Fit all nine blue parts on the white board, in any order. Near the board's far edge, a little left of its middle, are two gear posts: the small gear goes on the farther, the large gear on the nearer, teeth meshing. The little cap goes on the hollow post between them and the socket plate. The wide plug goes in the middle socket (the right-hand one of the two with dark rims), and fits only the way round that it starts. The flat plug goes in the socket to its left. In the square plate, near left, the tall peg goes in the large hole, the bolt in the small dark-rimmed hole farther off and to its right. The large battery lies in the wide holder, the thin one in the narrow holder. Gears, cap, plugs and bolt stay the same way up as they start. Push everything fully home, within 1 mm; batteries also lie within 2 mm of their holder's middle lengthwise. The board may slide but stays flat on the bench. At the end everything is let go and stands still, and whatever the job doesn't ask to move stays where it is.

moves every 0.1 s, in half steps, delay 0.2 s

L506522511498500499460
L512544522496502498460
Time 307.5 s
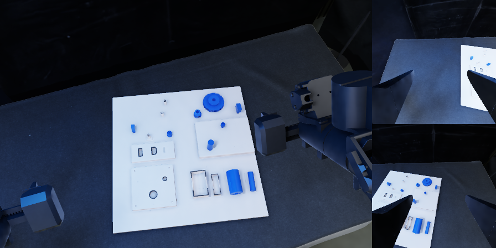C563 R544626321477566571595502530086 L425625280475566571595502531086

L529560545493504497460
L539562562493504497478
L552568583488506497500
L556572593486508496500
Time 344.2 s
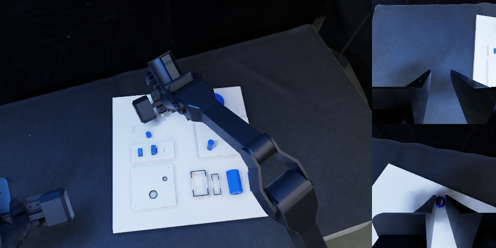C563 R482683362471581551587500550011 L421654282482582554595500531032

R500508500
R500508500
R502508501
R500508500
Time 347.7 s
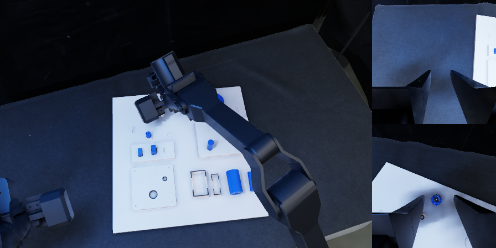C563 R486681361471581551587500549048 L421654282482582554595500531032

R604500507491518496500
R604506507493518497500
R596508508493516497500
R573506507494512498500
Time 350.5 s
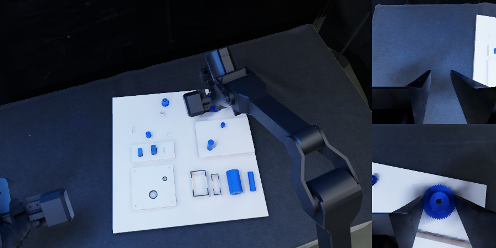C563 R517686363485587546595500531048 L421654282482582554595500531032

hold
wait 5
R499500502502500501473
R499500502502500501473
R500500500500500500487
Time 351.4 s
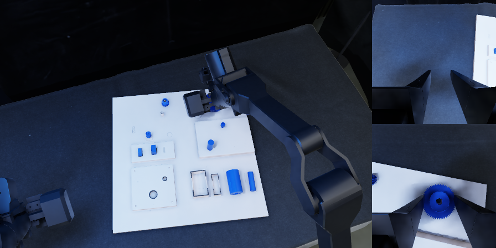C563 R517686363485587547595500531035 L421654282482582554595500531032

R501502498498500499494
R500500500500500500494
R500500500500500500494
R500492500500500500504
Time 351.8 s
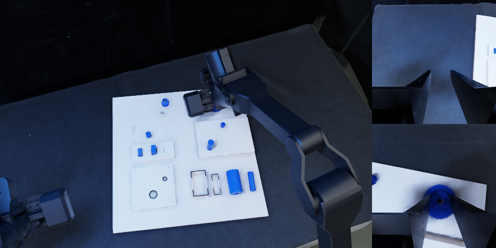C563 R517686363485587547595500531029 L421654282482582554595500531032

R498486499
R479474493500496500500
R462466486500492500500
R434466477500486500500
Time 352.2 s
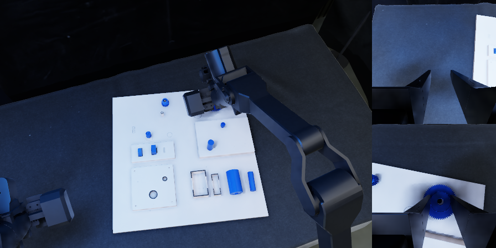C563 R516684363484587546595500532029 L421654282482582554595500531032

R418472472500482500500
R403484468500480500500
R398496468500480500500
R405504469501480498500
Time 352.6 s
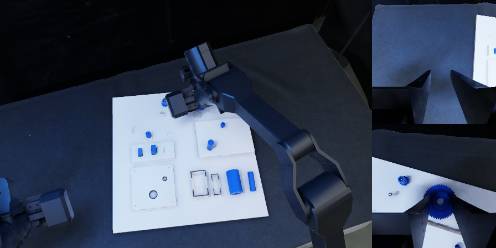C563 R500678358479587545590500543029 L421654282482582554595500531032

R412506472501482498500
R437506480500486500500
R458504487500490500500
R483506495
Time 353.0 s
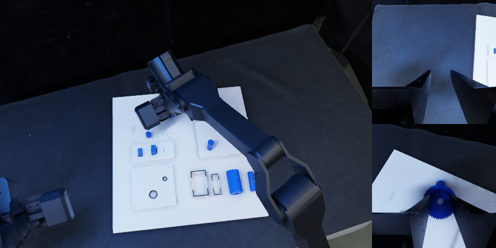C563 R482679352473587541584500554029 L421654282482582554595500531032

R491508496
R498506499
R502504501
hold
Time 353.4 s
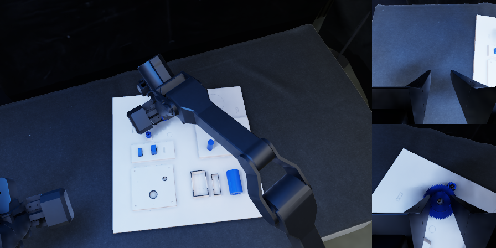C563 R480681352473587541583499556029 L421654282482582554595500531032

hold
hold
hold
hold
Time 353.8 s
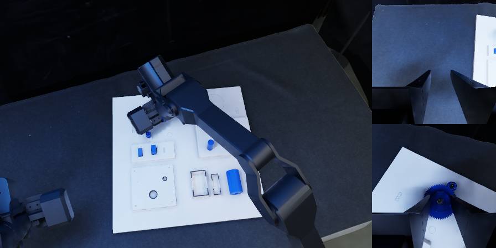C563 R480681352473587541583499556029 L421654282482582554595500531032

R500500500
R502506501
R500506500
R498504499
R500506500
R500510500
R499508502
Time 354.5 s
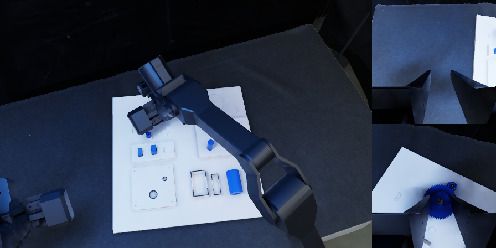C563 R480682352473587541583499556029 L421654282482582554595500531032

R500512500
R500510500
R500508500
R500510500
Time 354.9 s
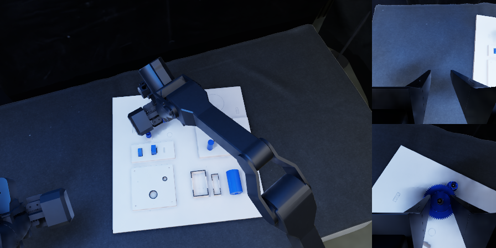C563 R480683352473587541583499556029 L421654282482582554595500531032

R500508500
R500510500
R500512500
R500510500
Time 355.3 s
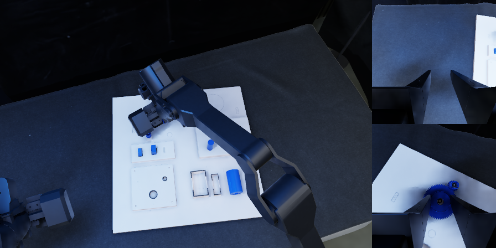C563 R480685352473587541583499556029 L421654282482582554595500531032

R502510501
R502508501
R503510499
R502510496
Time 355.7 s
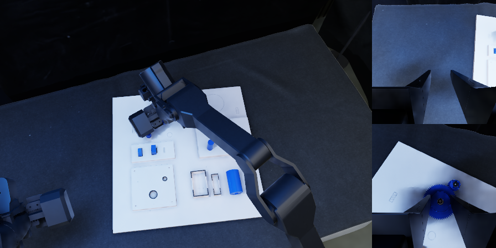C563 R480686352473587541583499556029 L421654282482582554595500531032

R501508498
R501504498
hold
R501504498
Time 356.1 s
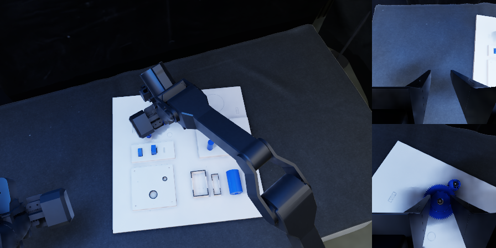C563 R480686352473587542583500556029 L421654282482582554595500531032

R501506498
R501506498
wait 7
R500498500500500500514
R499496502502500501513
R499496502502500501508
R497496501
R497484501
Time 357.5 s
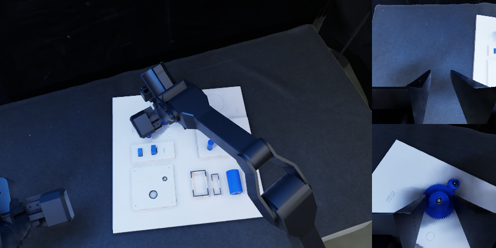C563 R480687352473587542583500556041 L421654282482582554595500531032

R499474502
R513466499497502501500
R526458494494504500500
R562468487485510494500
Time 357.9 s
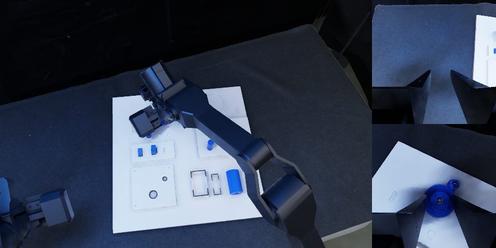C563 R482683351474588540583500555041 L421654282482582554595500531032

R588482481480514490500
R612496476473518487500
R622502473469520485500
R618504472471520486500
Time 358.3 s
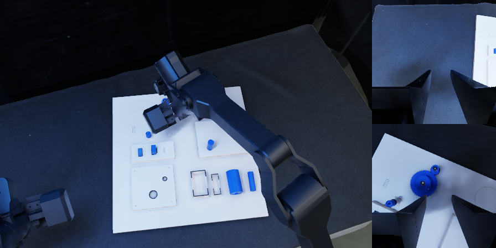C563 R497680348483594531588500548041 L421654282482582554595500531032

R613508474473518487500
R584508481480514490500
R559504488486510492500
R526498496494504498500
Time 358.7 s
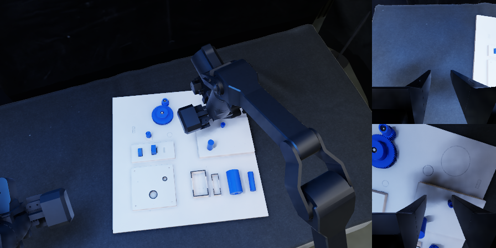C563 R520681342495599513594500535041 L421654282482582554595500531032

R506496500
R498494504
R497494503
R497496501
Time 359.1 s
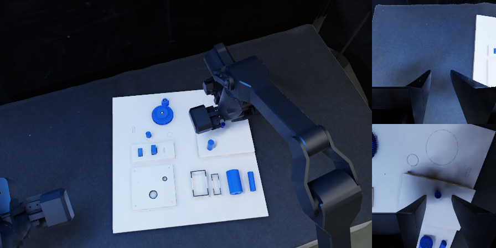C563 R522681341496599511594500534041 L421654282482582554595500531032

R497496501
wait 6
R502506501500500500487
R499510502500500500487
R500518500
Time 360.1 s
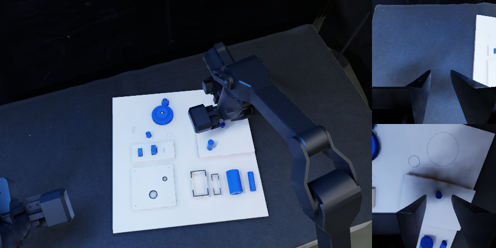C563 R522681342496599511594500534031 L421654282482582554595500531032

R500524500
R500522500
R500516500
R501510498
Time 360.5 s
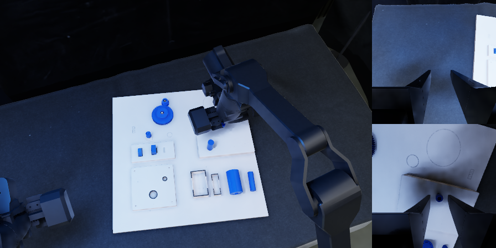C563 R522685342496599511594500534029 L421654282482582554595500531032

R500504500
hold
hold
hold
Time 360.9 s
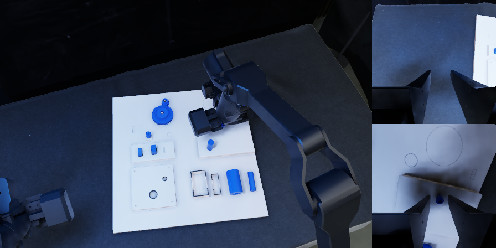C563 R522685342496599511594500534029 L421654282482582554595500531032

hold
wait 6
R501500498500500500477
R501502498500500500477
R500500500500500500492
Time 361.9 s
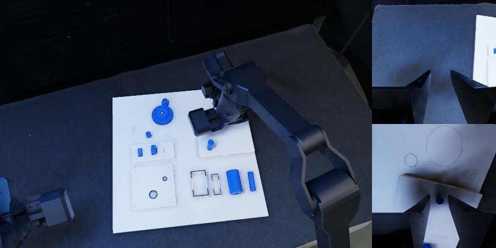C563 R522686341496599511594500534012 L421654282482582554595500531032

hold
hold
hold
R500492500
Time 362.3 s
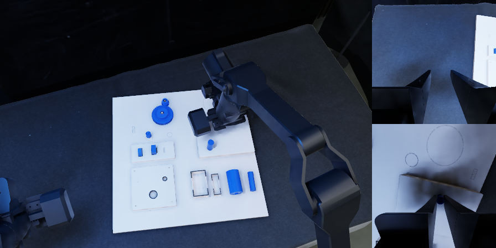C563 R522686341496599511594500534009 L421654282482582554595500531032

R500480500
R501462498
R501448498
R485442483503496499500
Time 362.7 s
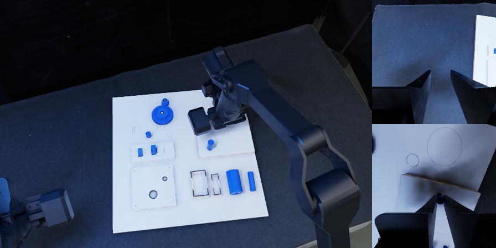C563 R522681341496599510594500534009 L421654282482582554595500531032

R470446468504490495500
R446460447506482492500
R432472435506478490500
R420494423509474489500
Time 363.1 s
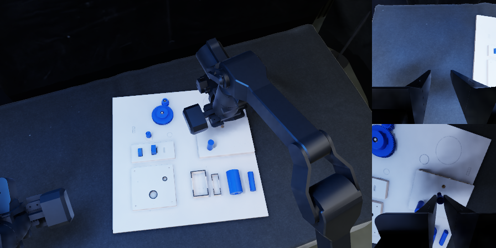C563 R515671334499599513590495542009 L421654282482582554595500531032

R415508414510472487500
R411526413508470486500
R410534414508470486500
R420538423507474488500
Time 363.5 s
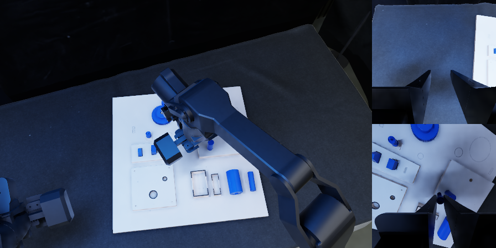C563 R500673319504598519581486557009 L421654282482582554595500531032

R429540431509476489500
R450530453505484493500
R466524468504488495500
R484514487
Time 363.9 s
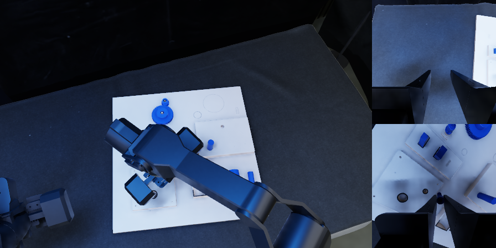C563 R486680306508597525568477569009 L421654282482582554595500531032

R495510496
R500506500
R499504502
hold
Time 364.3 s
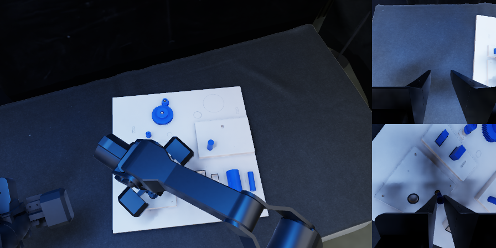C563 R484682304508596526567475570009 L421654282482582554595500531032

hold
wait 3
R500504500
R498508499
R499508497
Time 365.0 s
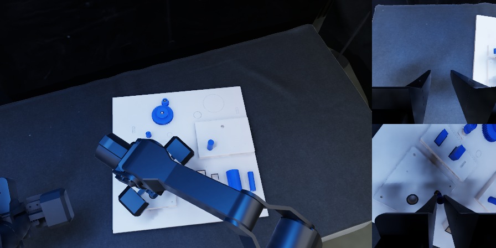C563 R484683304508596526567475570009 L421654282482582554595500531032

R499506497
R499504497
R497502497497500501500
R495502496495500502500
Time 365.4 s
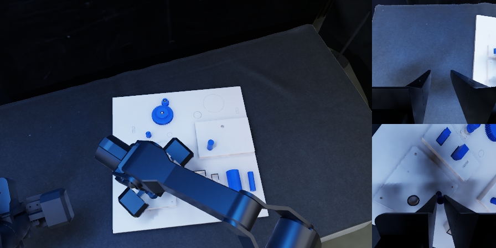C563 R484684304508596526567475570009 L421654282482582554595500531032

R498502499489500511500
R501502503484500517500
R503502503482500516500
R503502503484498513500
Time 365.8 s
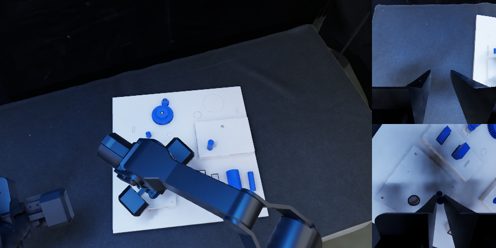C563 R484684304503598520569484571009 L421654282482582554595500531032

R503502503486498513500
R503504503487498514500
R501506503492500508500
R499508502
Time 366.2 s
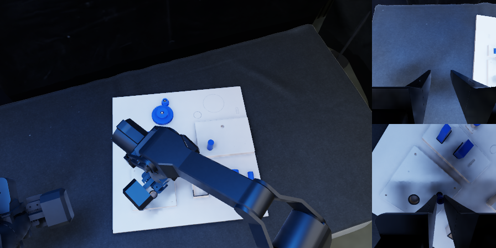C563 R485685305493599509569498572009 L421654282482582554595500531032

R500506500
R503506499
R503506499
hold
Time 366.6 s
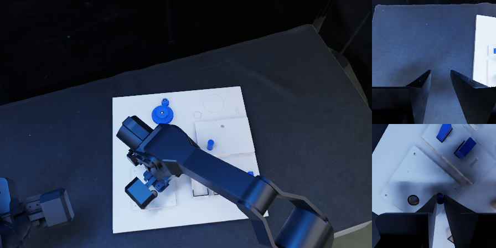C563 R485686305492599508569500572009 L421654282482582554595500531032

R503504499
R503504499
hold
hold
